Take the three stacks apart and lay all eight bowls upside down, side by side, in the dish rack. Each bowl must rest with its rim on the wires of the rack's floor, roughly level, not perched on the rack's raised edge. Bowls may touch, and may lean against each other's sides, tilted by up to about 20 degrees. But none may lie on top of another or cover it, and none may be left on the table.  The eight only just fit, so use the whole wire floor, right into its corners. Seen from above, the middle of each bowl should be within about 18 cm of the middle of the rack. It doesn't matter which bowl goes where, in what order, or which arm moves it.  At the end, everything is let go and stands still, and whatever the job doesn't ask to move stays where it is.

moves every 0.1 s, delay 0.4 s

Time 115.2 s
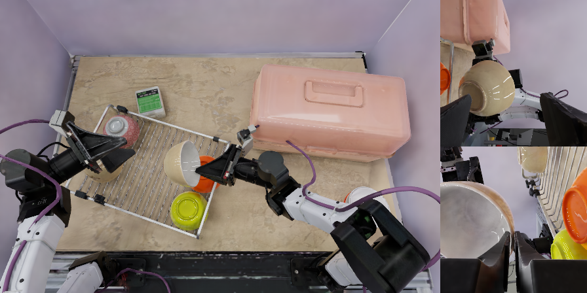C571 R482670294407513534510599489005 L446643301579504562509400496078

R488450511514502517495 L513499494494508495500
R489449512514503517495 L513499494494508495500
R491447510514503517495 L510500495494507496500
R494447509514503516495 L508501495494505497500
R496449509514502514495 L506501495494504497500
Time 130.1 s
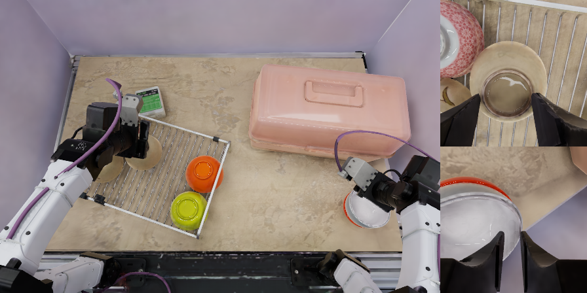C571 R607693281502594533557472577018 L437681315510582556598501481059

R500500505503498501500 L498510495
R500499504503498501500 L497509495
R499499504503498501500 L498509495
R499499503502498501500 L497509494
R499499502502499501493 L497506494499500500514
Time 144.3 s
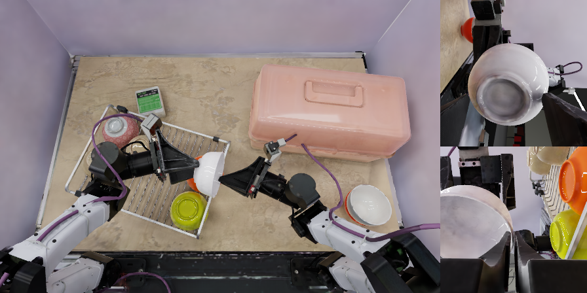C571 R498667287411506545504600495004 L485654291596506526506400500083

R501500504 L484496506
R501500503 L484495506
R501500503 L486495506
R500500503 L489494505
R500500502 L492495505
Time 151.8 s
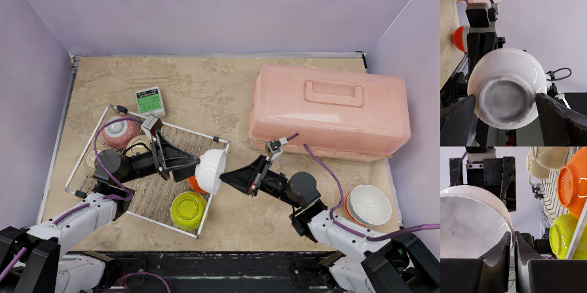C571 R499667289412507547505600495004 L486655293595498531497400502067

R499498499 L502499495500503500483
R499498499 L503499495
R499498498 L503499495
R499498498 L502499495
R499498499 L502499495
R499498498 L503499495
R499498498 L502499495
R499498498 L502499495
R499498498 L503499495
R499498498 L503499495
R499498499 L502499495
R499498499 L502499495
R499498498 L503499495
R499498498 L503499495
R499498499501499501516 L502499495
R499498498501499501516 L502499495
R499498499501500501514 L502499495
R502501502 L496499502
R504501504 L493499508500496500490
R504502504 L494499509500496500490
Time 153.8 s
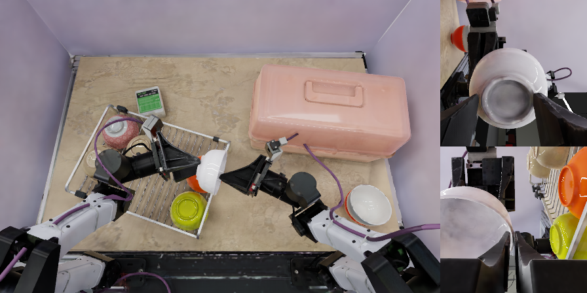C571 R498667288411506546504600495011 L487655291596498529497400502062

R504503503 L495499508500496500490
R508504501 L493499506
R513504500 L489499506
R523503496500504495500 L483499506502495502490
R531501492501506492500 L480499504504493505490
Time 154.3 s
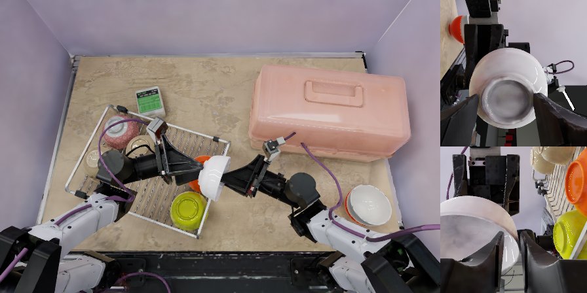C571 R497665287410504544503600497019 L488655290597498525497400502062

R539501488502509485500 L479498499506491510490
R543509486501511480500 L479499497508489515490
R547524487496512474500 L479504498507488520490
R548536490492513470500 L479511501505487523490
R548543493488514468500 L479514505504487525490
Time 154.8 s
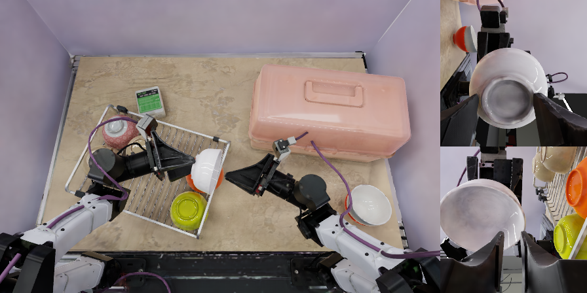C571 R504661288413502550504600502019 L482654293595499532499400501062

R548537493488513468500 L479511507504488526490
R548530491489511468500 L479509505505491527490
R549529490489510468500 L479508503505493528490
R549528487488508468500 L479509502505495529490
R549527485488507468500 L479509501505496530490
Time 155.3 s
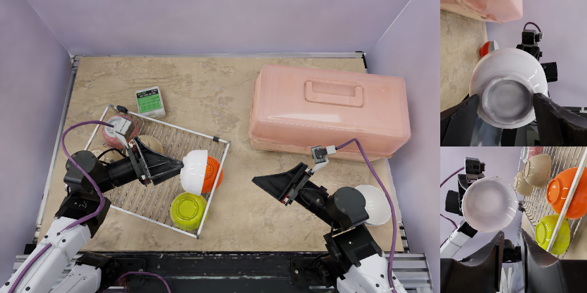C571 R521657285425514564527596510019 L474652291588514546520402492062

R549524483488505469500 L480508501506498530490
R548522482487503469500 L481507500506500530490
R547522481485501470500 L483507499506502530490
R546523481484499470500 L484507499505503529490
R545523480482497471505 L486509500504505529490
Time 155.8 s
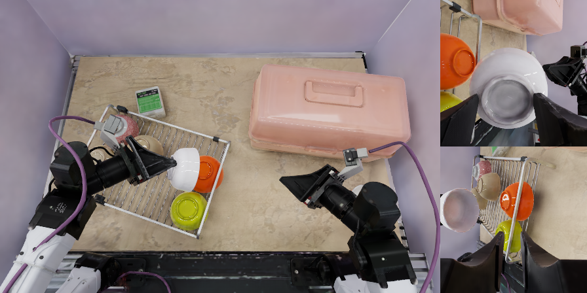C571 R539659285445539574558581501019 L467654293575537555550414491062

R545522480481496472505 L485510501503506529490
R544520480480494474500 L486510501504507529490
R544519480480493475500 L487510502504508529490
R544520479479492476500 L489511501504509529490
R543519478478490477500 L490512503503509529490
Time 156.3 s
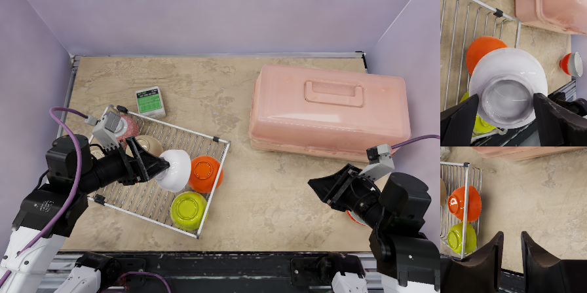C571 R557662284467561572582556490022 L460656293559557558575435488062

R542520478477489479500 L492513503503510529490
R540521479476489482500 L493513504503510527490
R528517480481491487500 L495508504503508521490
R520518480482491490500 L496506505503507518490
R514517481484491492500 L498504505503506516490
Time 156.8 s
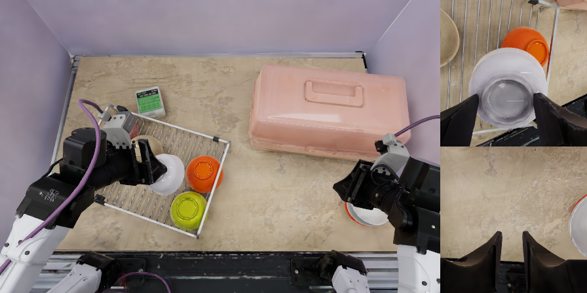C571 R575667282485581557595527486023 L457662292542573554591462481062

R512517482485492494500 L501503505503507515490
R510518483485494495500 L502503504503507513490
R507514484487496497500 L501500504503505510490
R503513484488497498500 L500500505503505509490
R500514484489497499500 L501501505502504508490
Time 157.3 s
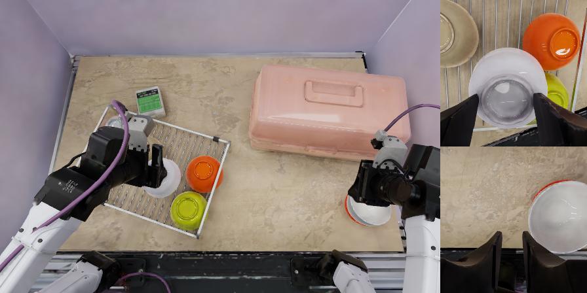C571 R585674280494591540599509494023 L455667292529581551595483474062

R498515484489497499500 L502503504501505509490
R497516484488497500500 L503504504501505509490
R496519484487497500500 L503503504502505508490
R495518485488497501500 L502501504502504507490
R495515484490498501500 L501499504502504506490
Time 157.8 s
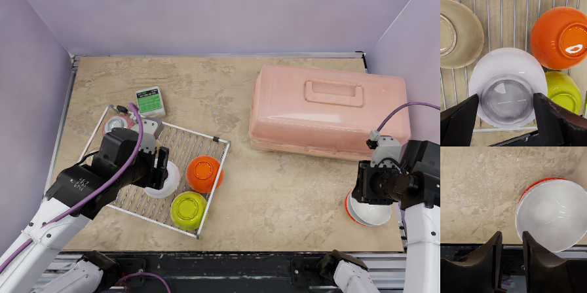C571 R589677279498594533600503498023 L455670292523583550595492470062

R495511485492499501500 L502498504502503505490
R495510486492499501500 L502498503502503504490
R495509486493499501500 L502497503502503503490
R495509486493499502500 L502497503501503503490
R495508486493500502500 L502497503501503502490
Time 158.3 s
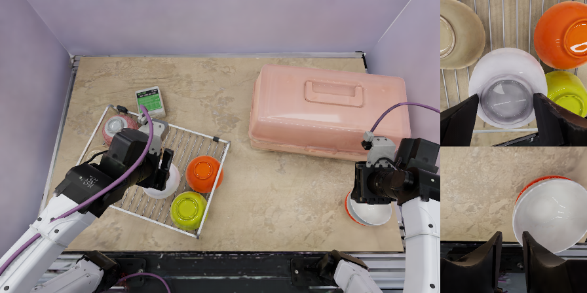C571 R589680278499596528600501500023 L456672293519585549595497468062

R496505489494500502500 L502497503
R497503491495500501500 L501497501
R498502494497500501500 L500498500
R499501496
hold
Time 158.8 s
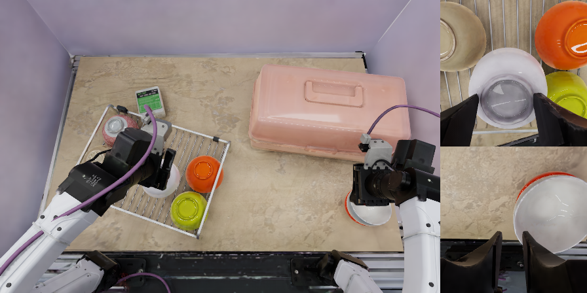C571 R589681276498597525600501501023 L456672293518585550594500466062

hold
hold
hold
R501501502 L501505501
R502504504 L503510502
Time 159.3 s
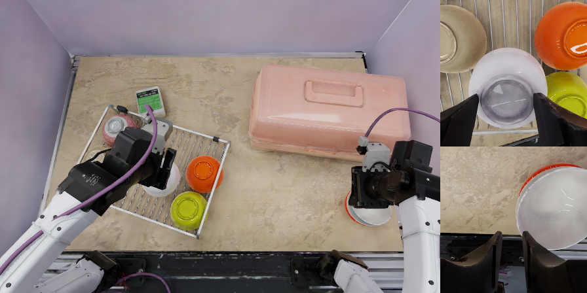C571 R588682274497598521600502501023 L456671294518585550594501465062

R503506504 L503515503
R505508506500500499500 L504521503500500499490
R505509508 L503529502
R506509509 L502536500
R505509507 L502535500
R505509506 L502532501
R505513505 L503526502
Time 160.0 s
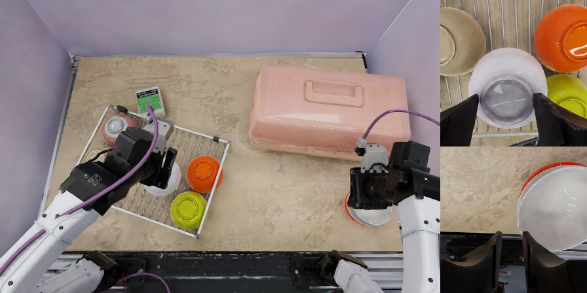C571 R588684274497598519600503502023 L457673294519584550594501465062

R505516505502500498500 L503522503
R505515505502501498500 L502518502
R505512507503501498500 L502516501
R505507508504501498500 L501514500
R505503508504501498500 L500514499
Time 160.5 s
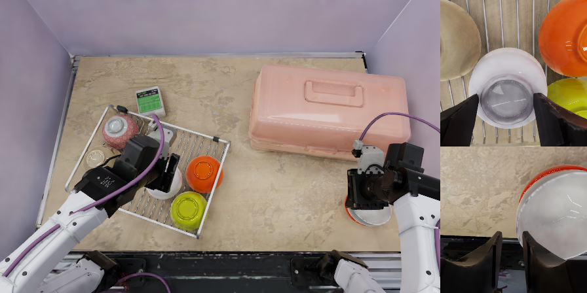C571 R588688273496598518600503502023 L456682294518585549593501465062

R505501508503501498500 L500513498
R505500507503501498500 L499513497
R504500507503501498495 L499512497
R504500506502501499495 L499512497
R503500505 L499510497
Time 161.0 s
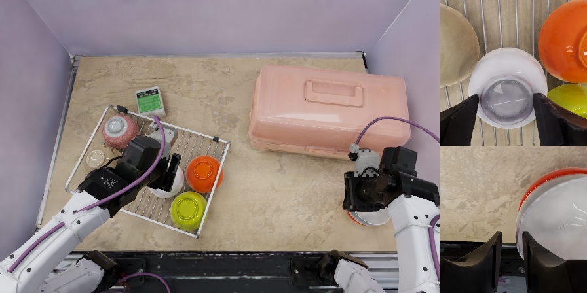C571 R588692273497598518600503502023 L457684295519584551594500465062

R502500503 L500506499
R502499502
R501499501
R501499501501500500481 L501499499500500499514
R500499501501500500481 L501497498500500499510
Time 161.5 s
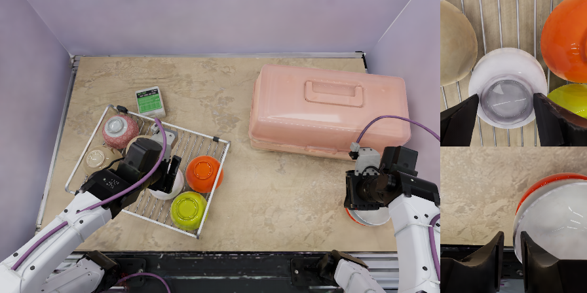C571 R589692274498598520600502502019 L457687294518585550593501465062

R500497501501500500489 L500493498500500499509
R500496501 L499489497
R500491502 L499480497
R500486502 L499472496
R501476503 L500468497498499496500
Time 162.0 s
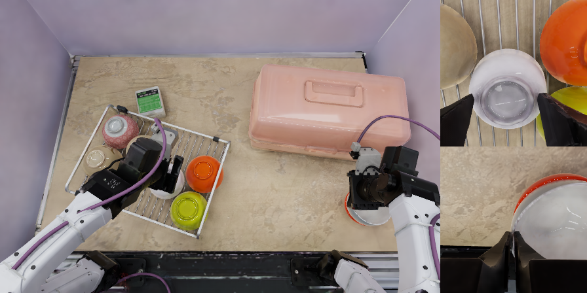C571 R589693274498598520600501502004 L457687295519584551594500465073

R501467504 L499471495497499492500
R499455505502500504496 L498477492494498487500
R495450504502500508496 L497479492493497482500
R484451502501500513496 L499479493493497480500
R471455501500499516496 L503479493493498479500
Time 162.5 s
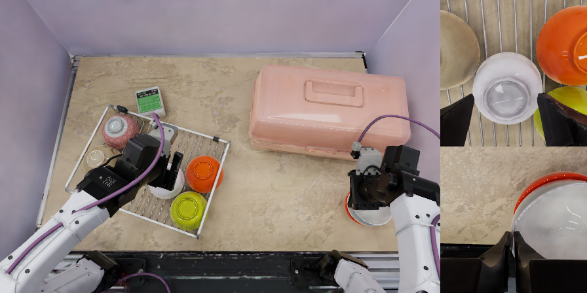C571 R589691274498598519600502501004 L458681296521583552593499464072

R463460500500498518496 L505480492494499481500
R455464501500499520496 L506481492493499481500
R451465503500500521496 L506481493494499481500
R451468504501500520496 L505481493494499481500
R449468505501501521496 L505480494495499481500
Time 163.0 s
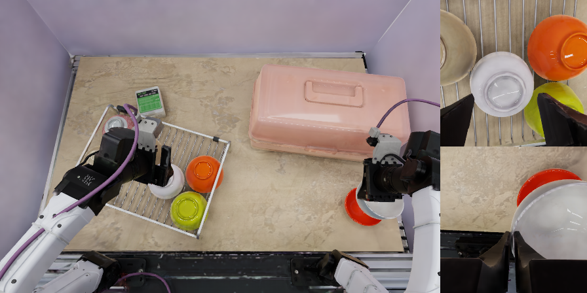C571 R588675278491597523600509499004 L456676296533580550593481469072

R448468506502502521496 L506479494495499480500
R451470506501502521496 L507480495495499481500
R449470507501503522496 L507481495495499480500
R448469508501503523496 L507481495495499479500
R451470508502503521496 L506483495495499480500
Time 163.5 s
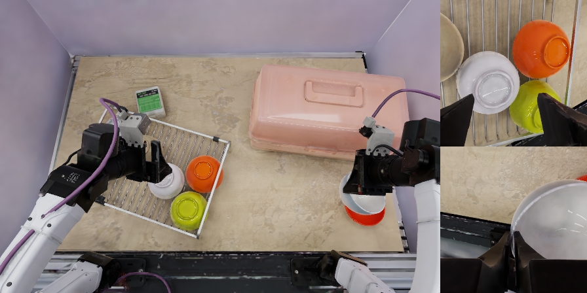C571 R575666280473594523596527501004 L457672296546575547589462473072

R448469509503503523496 L506484494495499480500
R448468512503503523496 L507484493494500479500
R451469512504503522496 L507485493494500481500
R449467513505503523496 L507484494494500480500
R448466514505503525496 L508483494495500479500
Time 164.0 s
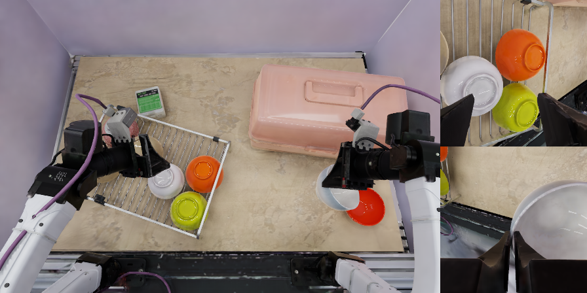C571 R560660282457587523589545498004 L457667297559566547580445478072

R452468512505502523496 L507485494495500481500
R449468511505502525496 L507483494495500480500
R447469509504502526496 L508481495495500479500
R452471506504501524496 L507482495495500481500
R450468507504501525496 L508482495495500480500
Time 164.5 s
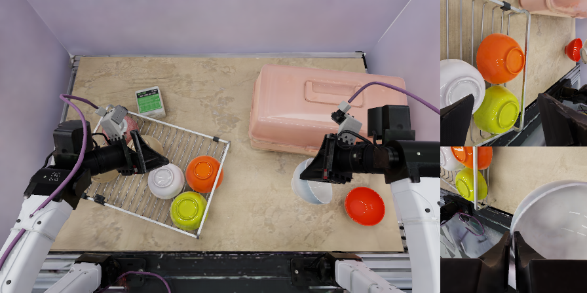C571 R545655287443578525580560495004 L458664298569555547568429483072

R449465509505501526496 L509481496495500479500
R453466507505500525496 L508484495495500481500
R451465507506500526496 L509483496495500480500
R450462508506500527496 L510482497496499479500
R455463507507500525496 L509483497497499481500
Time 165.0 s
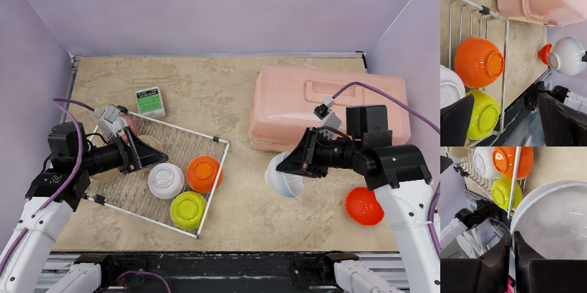C571 R531652291431566529567573492004 L460661298577543547554417488072

R453460507507499526496 L510484497497500481500
R456459507508499525496 L510482498498500482500
R458460506508499525496 L511484496498501483500
R468463504508498520496 L508487496497501487500
R473466505508499520496 L509489496497502487500
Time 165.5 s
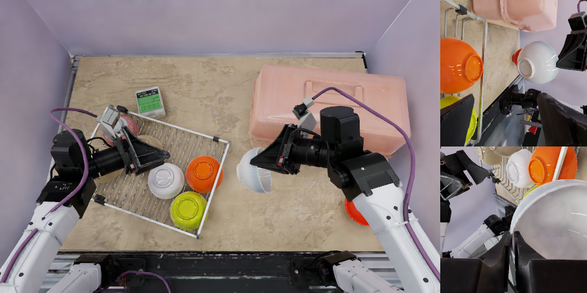C571 R516651294421553532552585488004 L463659299583529548536407494072

R476469506508499519496 L509492497497501487500
R476472504507499518496 L509496496496501487500
R478473503507499517496 L508497496496501488500
R482471503508499515496 L506494498497500490500
R484470502508499515496 L506494499498500491500
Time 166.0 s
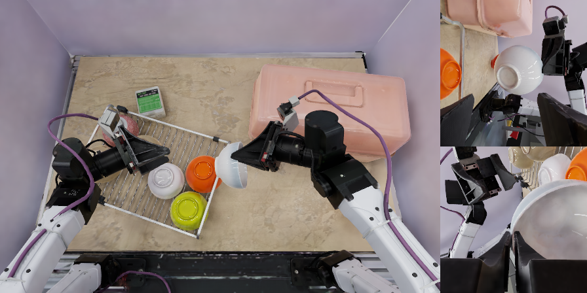C571 R505646296414537535535593488004 L466655299585515551521402495072

R485471501508499514496 L507495500498500492500
R484473500508499514496 L507497500497499492500
R485475499508499514496 L507498501496499492500
R488474499508499512496 L504499501497498494500
R491474499508499510496 L502499502498498496500
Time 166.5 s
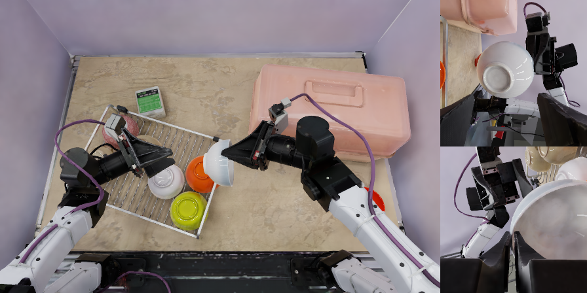C571 R499646298411527536524596487004 L469655298587506549508400498072

R494472498508499509496 L500499502498498498500
R495473497508499508496
R495475496508498507496 L500502501497499499500
R495477496508498507496 L500503501
R495478496508498506496 L500503500
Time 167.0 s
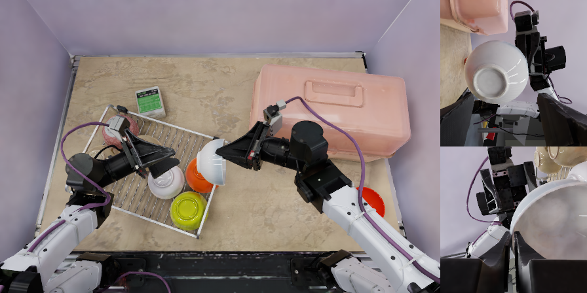C571 R496646298410522537518597486004 L471654298587501549502400499072

R497481497507498505496 L500503500
R499485498505499504496 L500503500
R500489498504499502496
R501492498503499501496
R501495497
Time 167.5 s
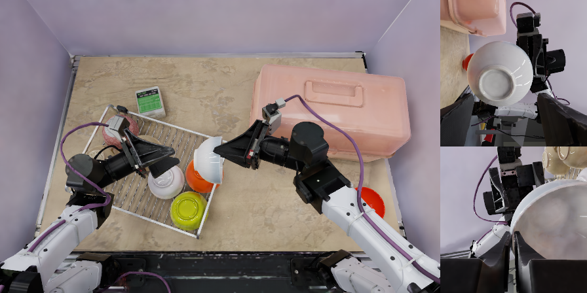C571 R495643298409517538514598489004 L471653298586500550501400500072

R501496498
R500498499
R500499500
hold
hold
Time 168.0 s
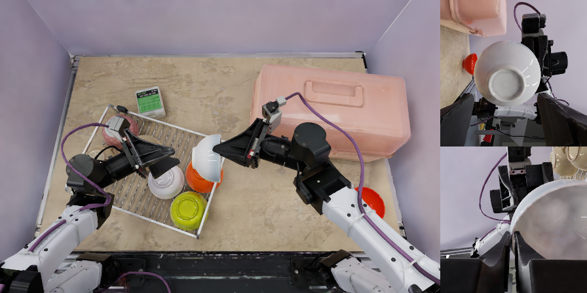C571 R495640298408514538512599493004 L471654298586501550500400501072

L506499500500502501500
L513498500500503502500
L518498501500503502500
L520495504501503503500
L519491507503501502500
L517489508504500502500
L513490507505499501500
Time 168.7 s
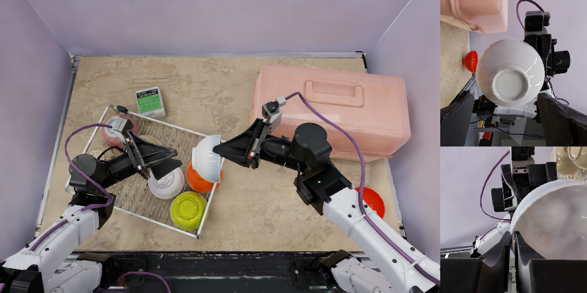C571 R495640298408513537512599494004 L473655297588502548501400503072

L510491508505498501500
L508490508505498501500
L506488508506498500500
L506487507506499500500
L507487507506499500500
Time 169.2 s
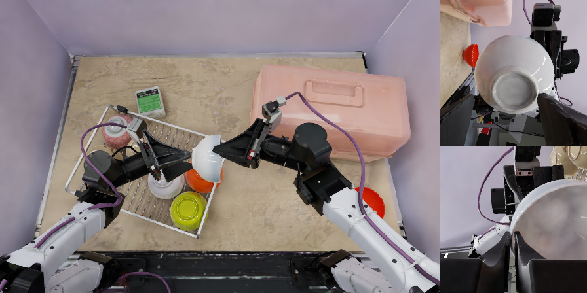C571 R495640297408513537512599494004 L480656296589505545503400506072

L508487507506499500500
R500498500 L509487506506500500500
R499498499 L509487505506500500491
R498498498 L509487504506501500491
R497498497 L508487502506502500491
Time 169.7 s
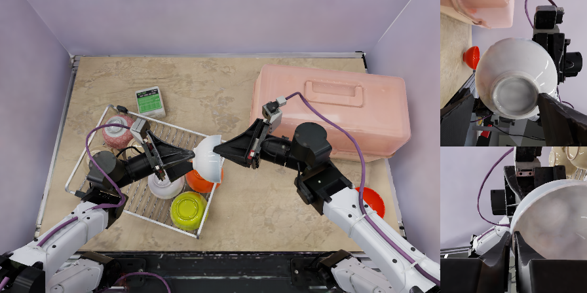C571 R495640298408514537512599493004 L482657297588506546503400507072

R497497497 L507488502506502500500
R497497497 L507488501506502500500
R497497497 L506488501506502500500
R497497497 L506488501506503500500
R497497497 L506488500506503500500
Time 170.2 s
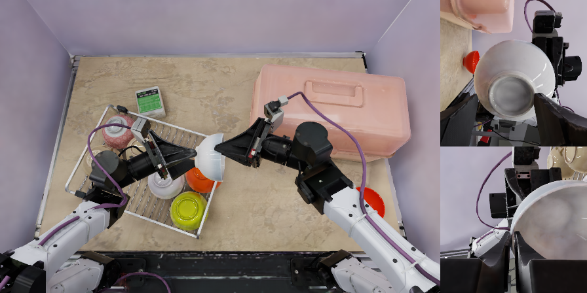C571 R496641299409515539513599493004 L483657298587506549503400506063

R497497496 L506489500505503500476
R497498496 L506489499506503500476
R497497496 L506491499505503500483
R497498495 L505492498504503500484
R497498495 L505492498504503500484
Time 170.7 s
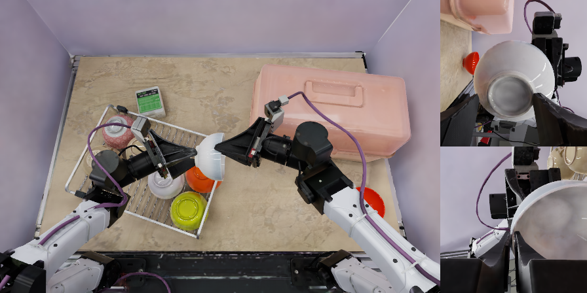C571 R496640299409515539513599493005 L483656299587505549503400506058

R497498495 L505493498504503500490
R497498495 L505493498504503500490
R497498495 L505493498504503500490
R497498495 L505493498504503500490
R497498495 L505492498504503500490
R497498495 L505493498504503500490
R497498495 L505492498504503500490
R497498495 L505493498504503500490
R497498495 L505493498504503500490
R497498495 L505493498504503500490
R497499495 L505493498504503500490
R497498495 L505493498504503500490
R497498495 L505493498504503500490
R497498495 L505493498504503500490
R497498495500498502515 L505493498504503500490
R497498495500498501515 L505493498504503500490
R497499495500498501514 L505493498504503500490
R500502499 L502492500504501500490
R501503500 L501493501503501500490
R501503500 L500493501
